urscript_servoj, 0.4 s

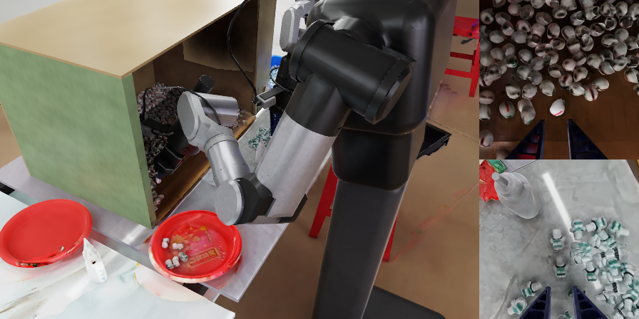R joints 70 -163 -36 -128 -21 20 -18, 266 -165 41, 13 31 -94, 92 -40 0, 20. L joints -23 22 -26 -109 3 84 48, 440 155 49, 57 4 -82, 7 -100 0, 21. Camera -149 772 747, 39 -68 -62, -87 -50 0
servoj([1.2240, -2.8521, -0.6279, -2.2277, -0.3720, 0.3441, -0.3199]) # right
rq_move(206) # right
servoj([-0.3956, 0.3838, -0.4592, -1.8987, 0.0597, 1.4673, 0.8362]) # left
rq_move(203) # left

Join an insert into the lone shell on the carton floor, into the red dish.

servoj([1.2256, -2.8527, -0.6296, -2.2277, -0.3721, 0.3433, -0.3214]) # right
rq_move(207) # right
servoj([-0.4004, 0.3908, -0.4657, -1.8985, 0.0663, 1.4638, 0.8305]) # left
rq_move(206) # left
